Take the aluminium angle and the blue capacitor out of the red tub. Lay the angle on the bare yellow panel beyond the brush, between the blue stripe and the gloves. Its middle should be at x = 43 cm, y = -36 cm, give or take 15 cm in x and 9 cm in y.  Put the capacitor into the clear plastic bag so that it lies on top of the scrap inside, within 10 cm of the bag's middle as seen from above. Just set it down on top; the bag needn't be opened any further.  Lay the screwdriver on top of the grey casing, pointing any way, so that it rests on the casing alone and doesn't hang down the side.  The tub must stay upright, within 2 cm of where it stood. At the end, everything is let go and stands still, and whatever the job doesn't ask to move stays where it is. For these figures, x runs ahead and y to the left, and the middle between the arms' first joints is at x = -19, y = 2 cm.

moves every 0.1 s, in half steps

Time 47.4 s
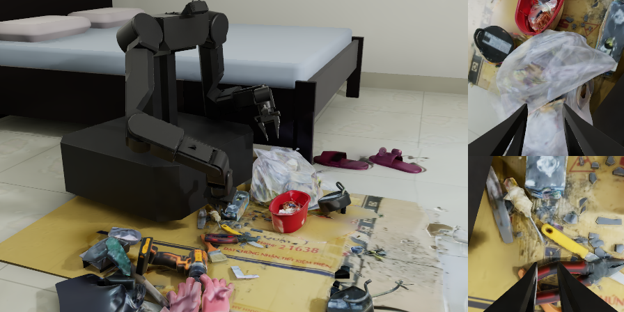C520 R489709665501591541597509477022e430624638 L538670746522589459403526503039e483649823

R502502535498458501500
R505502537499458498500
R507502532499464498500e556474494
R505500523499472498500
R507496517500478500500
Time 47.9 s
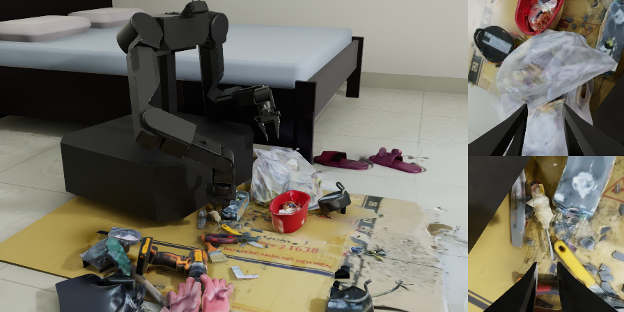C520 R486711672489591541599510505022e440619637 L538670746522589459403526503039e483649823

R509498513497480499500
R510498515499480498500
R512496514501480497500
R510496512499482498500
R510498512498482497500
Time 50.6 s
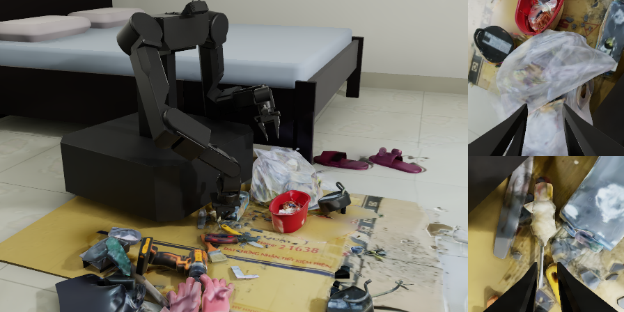C520 R487723679481591536595508529022e453622644 L538670746522589459403526503039e483649823

R478522514
R482522512
R481524515
R479526519
R478522514
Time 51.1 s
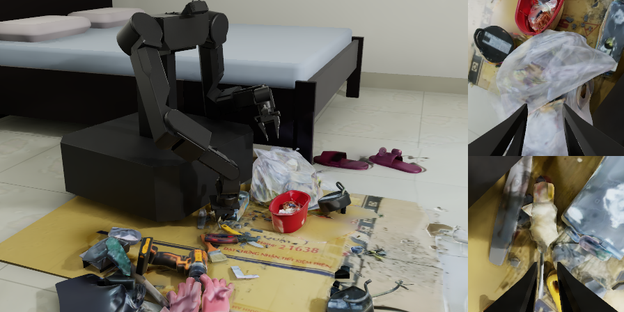C520 R487726681481591536595508529022e454623646 L538670746522589459403526503039e483649823

R481516510
R484512508
R484510508
R485510510
R485510510
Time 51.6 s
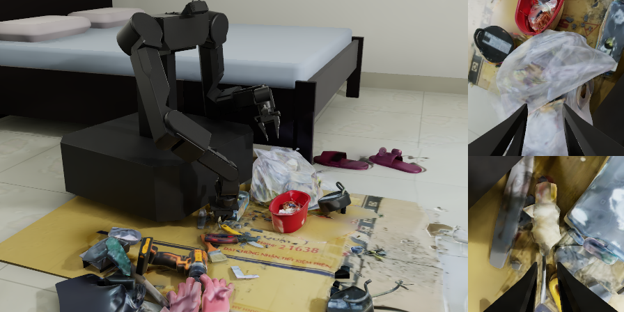C520 R486727681481591536595509529022e453624647 L538670746522589459403526503039e483649823

R487508509
R492504506
hold
hold
hold
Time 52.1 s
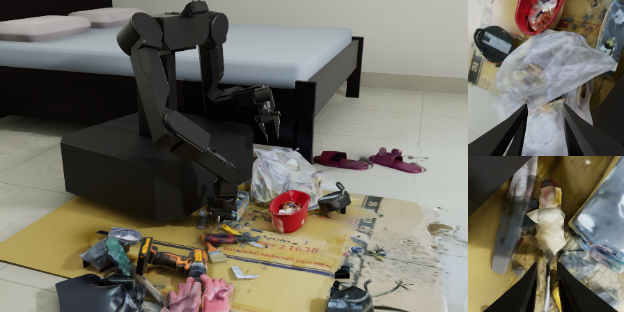C520 R484728682480591537595510529022e453625647 L538670746522589459403526503039e483649823

R500500500500500500478
R500500500500500500478
R500500500500500500491
hold
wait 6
R499486498
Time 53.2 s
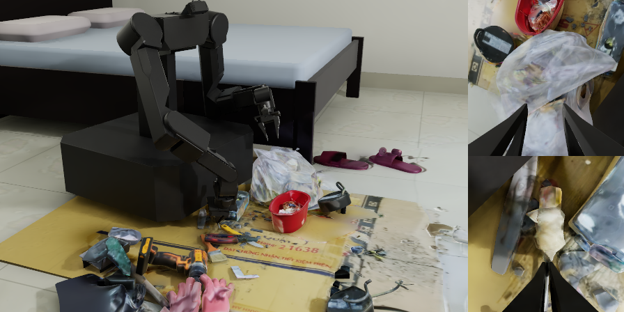C520 R484728682479591536595510529005e453625647 L538670746522589459403526503039e483649823

R501474497
R505458497
R513446487502506496496
R522434478501516494496
R535422477502524492496
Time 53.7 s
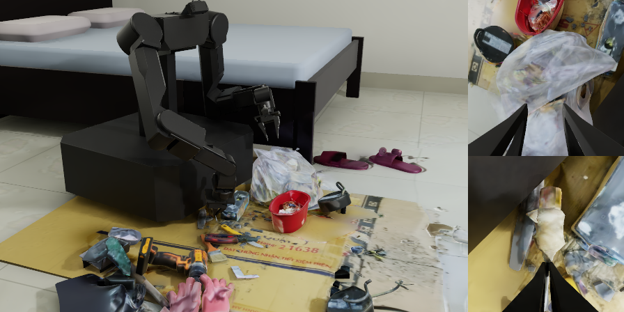C520 R483719682480591537596512523005e447624643 L538670746522589459403526503039e483649823

R544426497501530490496
R543438522502534492496
R534466559507532493496
R526490569507526496496
R531494573508520494496
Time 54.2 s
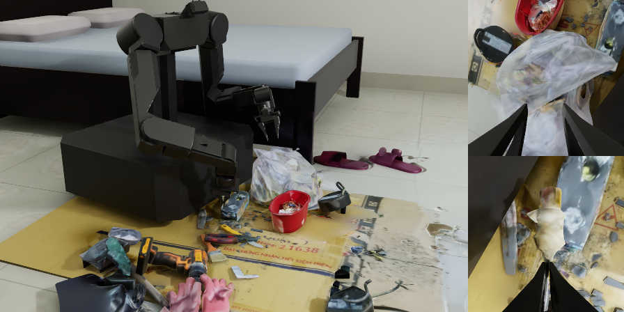C520 R491711689493592538600508498005e437630645 L538670746522589459403526503039e483649823

R529490548507512493496e502516518
R522492529504512495496e502506506
R512496518499510498496
R517496522501510497496
R515496531503510498496
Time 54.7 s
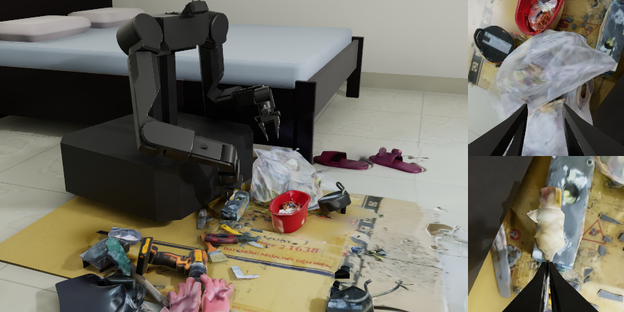C520 R494711696498592539599506489005e436634649 L538670746522589459403526503039e483649823

R515494531505508497496
R516494521505506497496
R514492514503506498496
R515492519503508498496
R513494520503508498496
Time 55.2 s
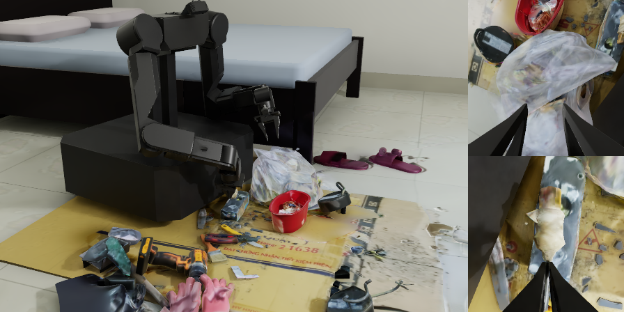C520 R496711700501592540599506484005e436636653 L538670746522589459403526503039e483649823

R509496518503506498496
R510494512
R509492506
R509490503
R509490503
R509490503
